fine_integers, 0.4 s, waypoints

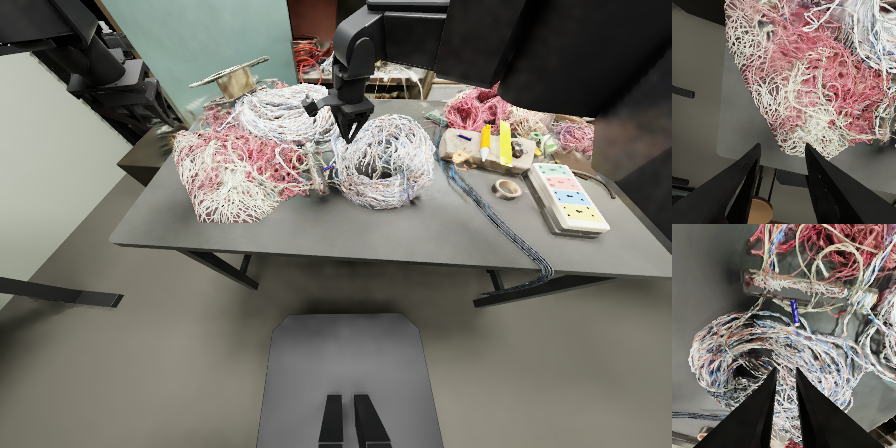R 649 -3 103, -2 3 -100, 93 38 0, 20. L 599 395 178, 17 2 -99, 19 -98 1, 49. Base. Camera 219 27 396, 51 1 -86, -1 -100 -1
64920,-301,10273,-17339,-25834,-271,2028,59936,39489,17775,-31073,-2959,-2684,4905,0,0,0

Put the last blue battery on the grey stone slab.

64368,3456,9358,-16370,-26734,-134,2128,59953,39481,17776,-31087,-2976,-2662,4986,0,0,-1
